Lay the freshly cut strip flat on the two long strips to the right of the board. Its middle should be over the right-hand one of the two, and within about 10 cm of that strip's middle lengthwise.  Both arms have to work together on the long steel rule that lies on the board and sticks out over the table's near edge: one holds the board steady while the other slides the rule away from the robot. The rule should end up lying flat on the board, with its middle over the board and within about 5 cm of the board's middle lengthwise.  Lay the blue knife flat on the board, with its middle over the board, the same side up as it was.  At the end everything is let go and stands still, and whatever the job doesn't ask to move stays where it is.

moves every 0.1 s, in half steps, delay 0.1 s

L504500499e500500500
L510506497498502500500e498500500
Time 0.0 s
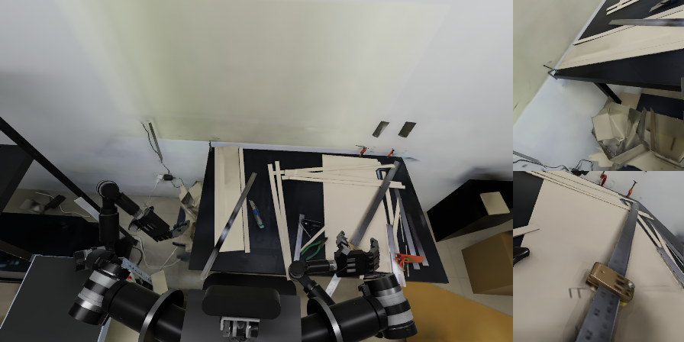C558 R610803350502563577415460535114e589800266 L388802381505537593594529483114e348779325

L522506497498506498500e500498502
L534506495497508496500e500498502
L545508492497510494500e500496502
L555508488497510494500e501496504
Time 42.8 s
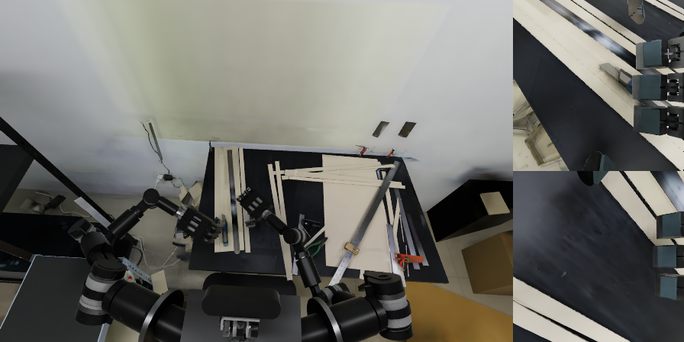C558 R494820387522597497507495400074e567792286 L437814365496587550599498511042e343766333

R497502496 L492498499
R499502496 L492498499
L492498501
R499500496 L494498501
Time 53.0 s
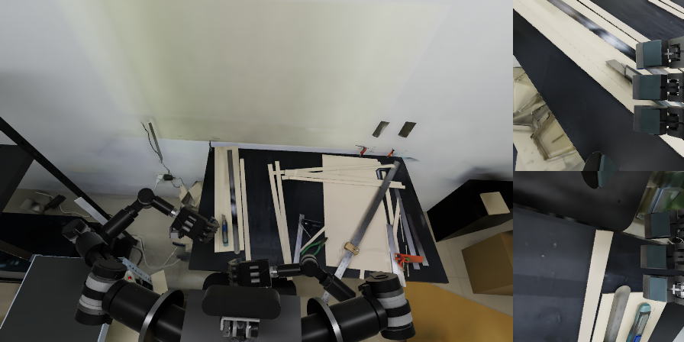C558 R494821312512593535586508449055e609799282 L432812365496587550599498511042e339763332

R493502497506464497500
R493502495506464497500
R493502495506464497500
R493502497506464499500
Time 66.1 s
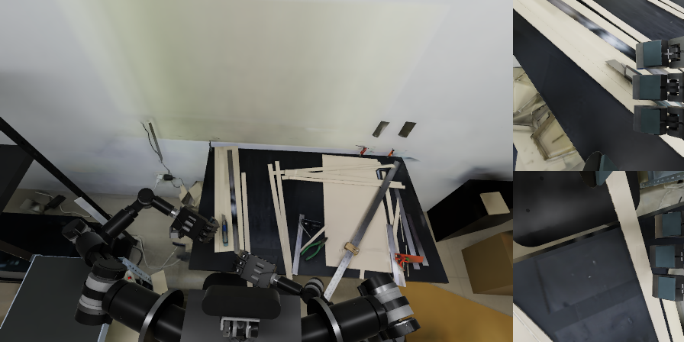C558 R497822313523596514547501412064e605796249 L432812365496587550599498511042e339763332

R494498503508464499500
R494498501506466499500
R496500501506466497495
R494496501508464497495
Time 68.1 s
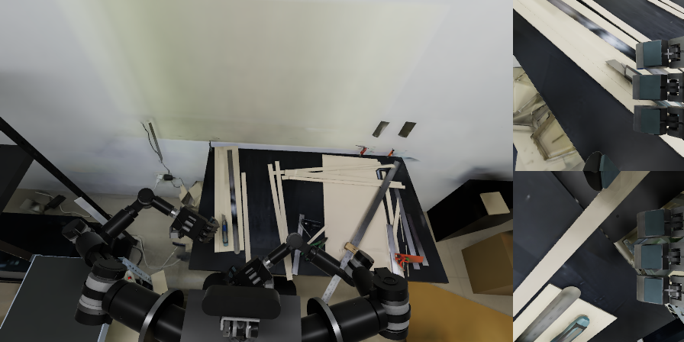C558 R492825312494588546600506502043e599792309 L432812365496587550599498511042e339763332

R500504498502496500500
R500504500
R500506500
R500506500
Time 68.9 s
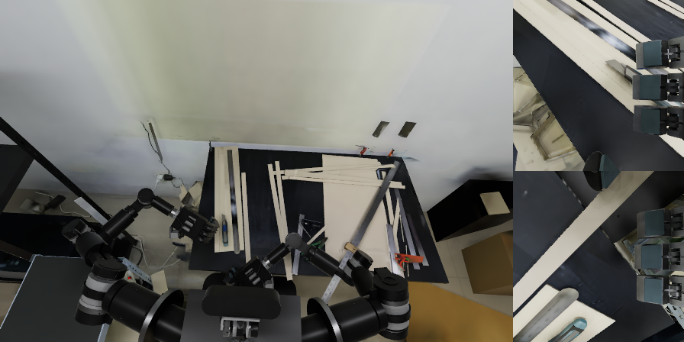C558 R492827312493588547600506505043e598792309 L432812365496587550599498511042e339763332

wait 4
R499502496
R501504490
R501508482
R503510475
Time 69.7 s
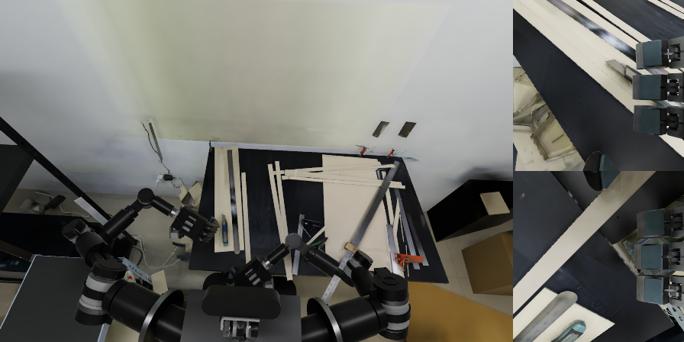C558 R492827311493588547600506505043e599793308 L432812365496587550599498511042e339763332

R503512475
R501512476
R501512480
R502514484
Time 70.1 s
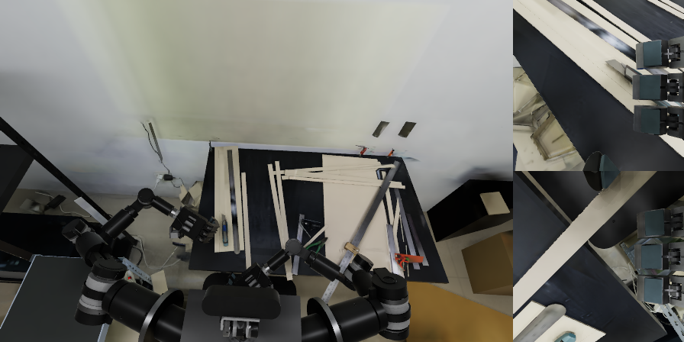C558 R491830306492588547600506505043e599794305 L432812365496587550599498511042e339763332

R501516490
R501516496
R502512500
R500510500e494504487
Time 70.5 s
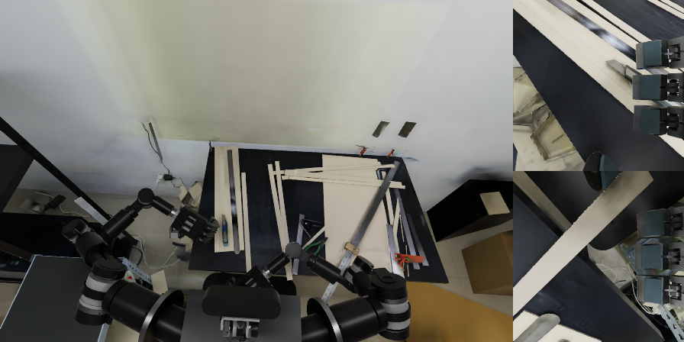C558 R492832304492588547600506505043e600795303 L432812365496587550599498511042e339763332

R500506500500502498493e492504489
R502502500500502498493
R500500500500500500493
R500500500500500500491
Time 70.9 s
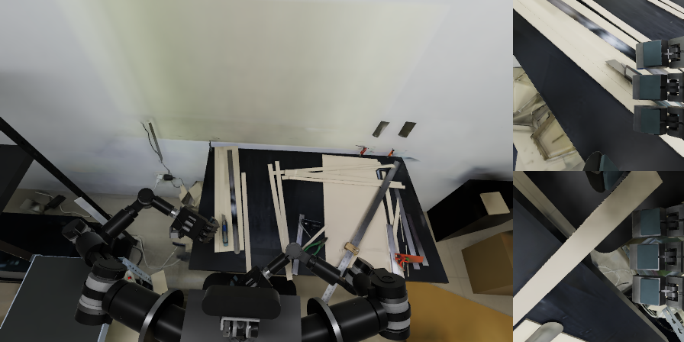C558 R492834304494588547600505504031e600796302 L432812365496587550599498511042e339763332

hold
hold
hold
hold
R500500500500500500493
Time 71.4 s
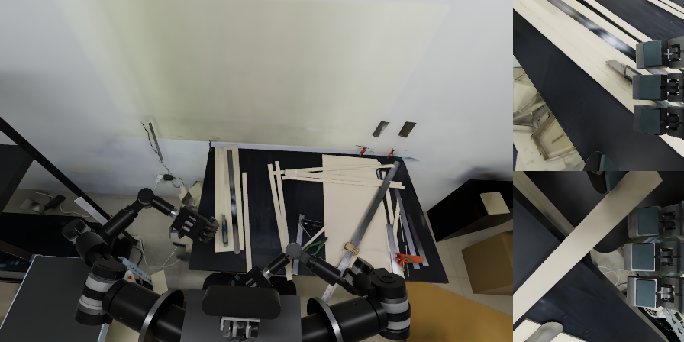C558 R492834304494588547600505504027e600796302 L432812365496587550599498511042e339763332

R500500500500500500493
hold
hold
hold
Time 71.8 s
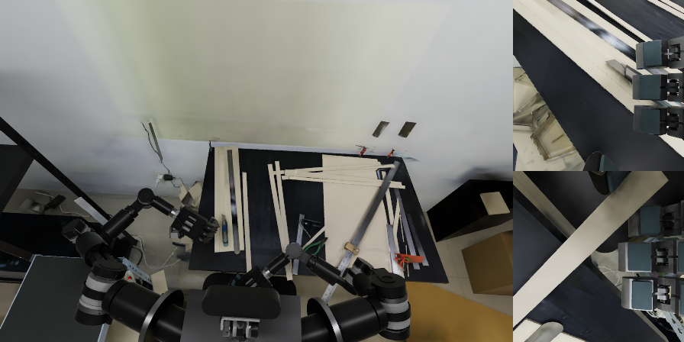C558 R492834304494588547600505504018e600796301 L432812365496587550599498511042e339763332

hold
hold
R500500500500500500494
R500500500500500500494
hold
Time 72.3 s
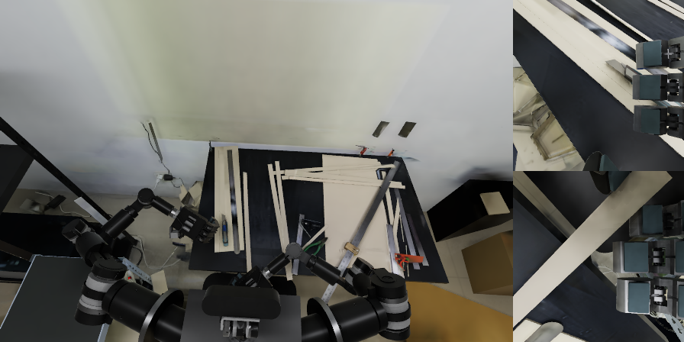C558 R492834304494588547600505504012e600796301 L432812365496587550599498511042e339763332

hold
hold
hold
hold
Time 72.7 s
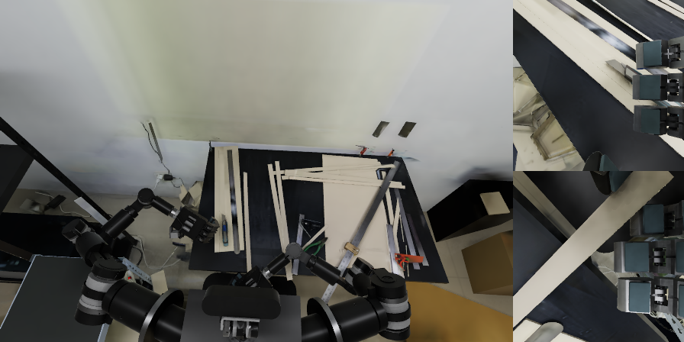C558 R492834304494588547600505504012e600796301 L432812365496587550599498511042e339763332

hold
R500498500
R500492500504500501500
R502486500508500501500
R510484501508500501500
R517486504508500501500
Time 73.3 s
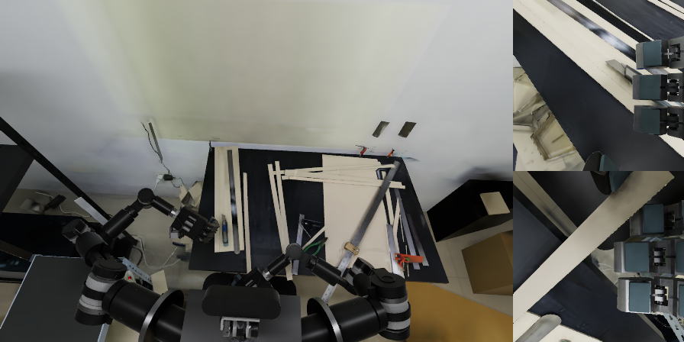C558 R492832303493586550600506505012e601796301 L432812365496587550599498511042e339763332

R517490504
R514494502
R514494500502500500500
R512494500
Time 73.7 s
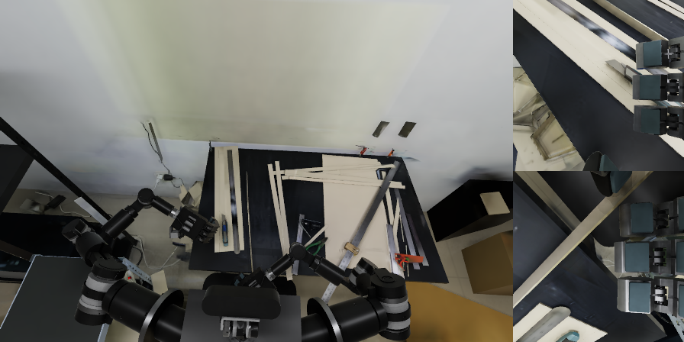C558 R495830304493585553600506505011e604795302 L432812365496587550599498511042e339763332

R506496501
R500500500
R500500500
hold
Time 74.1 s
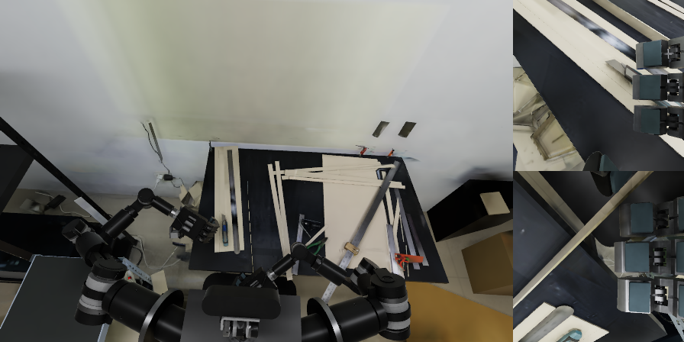C558 R497829304493584553600506505011e605795302 L432812365496587550599498511042e339763332

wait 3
R500498500500500500512
R498498500500500500512
R496498501500500500511
R494498499500500500509
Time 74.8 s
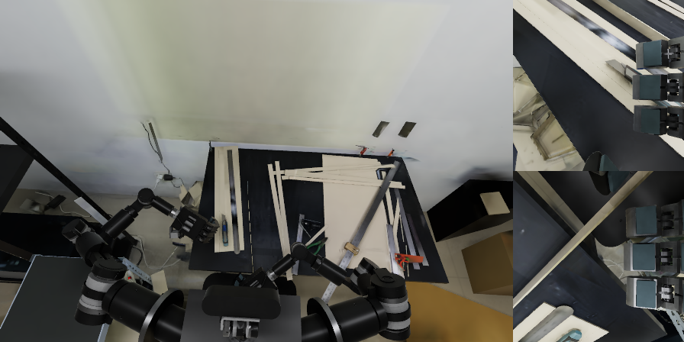C558 R497829304493584553600506505030e605795302 L432812365496587550599498511042e339763332

R490498499500500500509
R486498500500500500507
R484496498
R486498498
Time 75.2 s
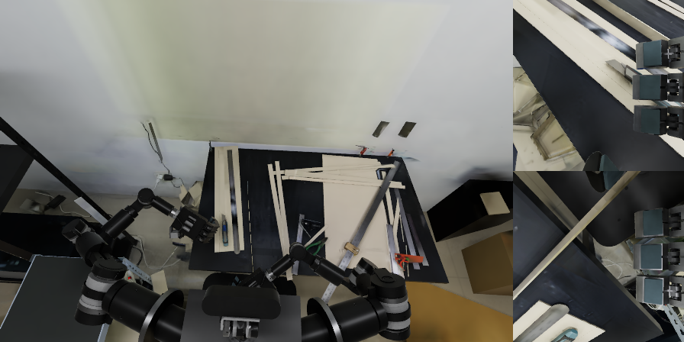C558 R494828303492585553600506505038e603796302 L432812365496587550599498511042e339763332

R488500500
R490500499
R494498501
R497498505
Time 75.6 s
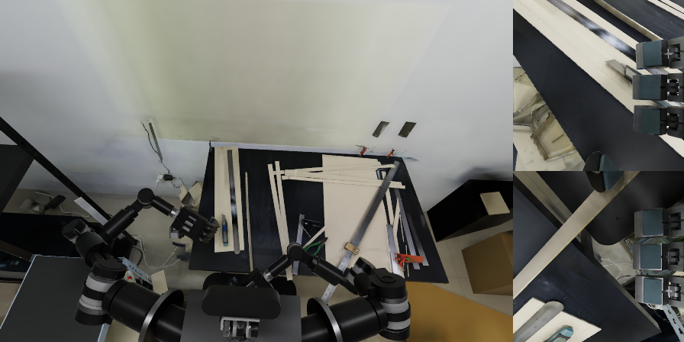C558 R492828303492585553600506505039e601795302 L432812365496587550599498511042e339763332

R499498510498500500500
R500498516
R500498516496500501500
R502498514
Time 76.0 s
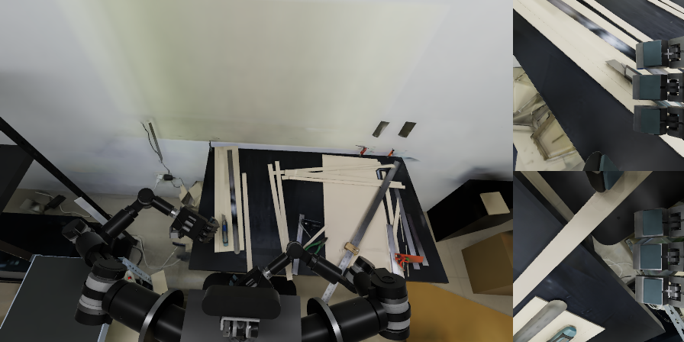C558 R492829305493585552600506505039e601795303 L432812365496587550599498511042e339763332

R502496512498500498500
R502498512
R500498512498500500500
R499498510
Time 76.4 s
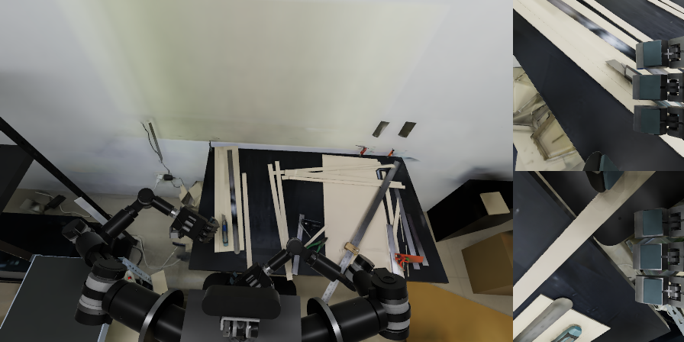C558 R493828308493586550600505504039e600794305 L432812365496587550599498511042e339763332

R501498508498500500500
R501498508
R499498508
R499498506498500500500
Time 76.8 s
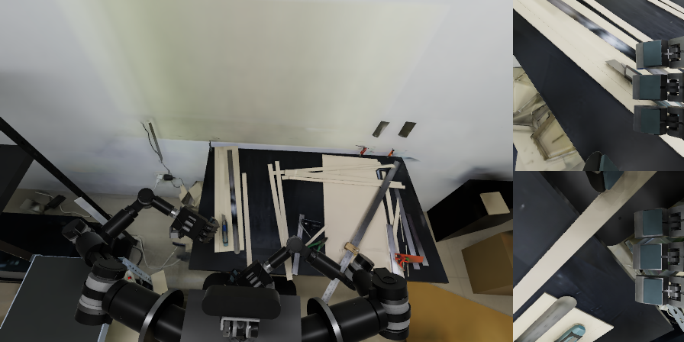C558 R493828310493587549600505504039e599794306 L432812365496587550599498511042e339763332

R501498506
R501498506
R501500504
R501500504498500500500
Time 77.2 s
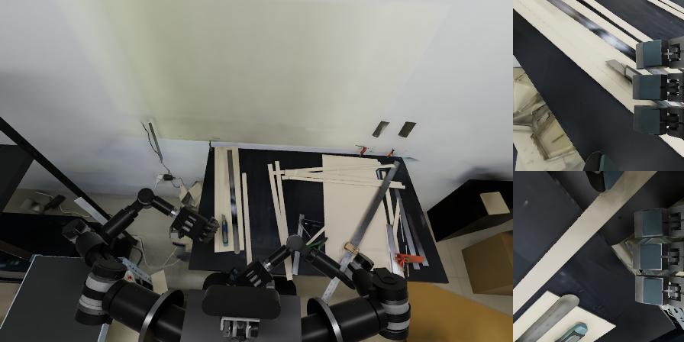C558 R493828311493587548600505504039e599794307 L432812365496587550599498511042e339763332

R501498506
R499498506
R499498506
R501498504498500500500
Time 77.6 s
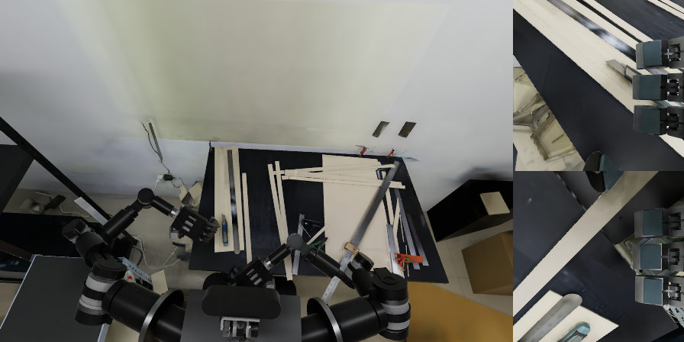C558 R493828312493588548600505504039e599793307 L432812365496587550599498511042e339763332

R501498504
R501498506
hold
hold
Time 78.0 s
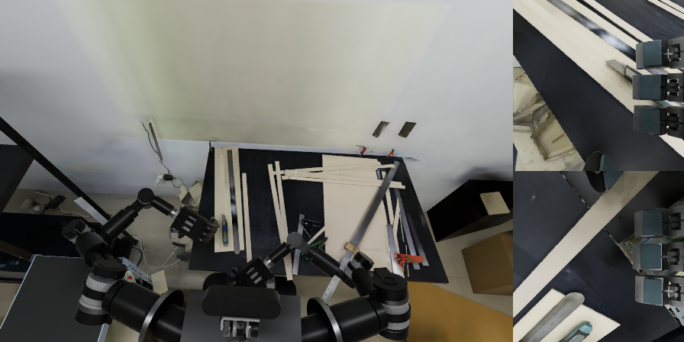C558 R493828313493588547600505504039e599793308 L432812365496587550599498511042e339763332

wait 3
R498502500498500498505
R498504500498500498505
R498506498
R498510498
